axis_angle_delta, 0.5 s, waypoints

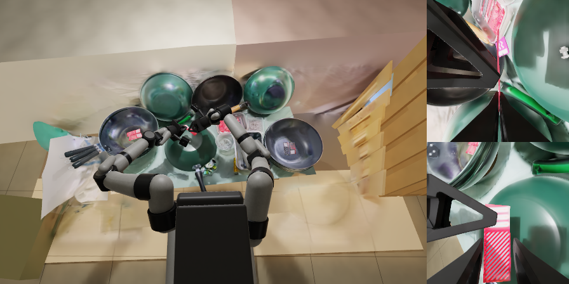R 504 89 183, -1 74 -68, 65 -51 -57, 33. L 512 125 184, 54 -60 -58, -39 43 -81, 1. Camera -157 -1 1313, 46 -2 -89, -2 -100 1

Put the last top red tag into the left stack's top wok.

right position: 0.1 -4.0 3.6; rotation: -0.15 0.45 -0.88 0.2; gripper: 3.2
left position: 0.1 4.9 1.3; rotation: 0.11 0.40 0.91 10.7; gripper: 0.0
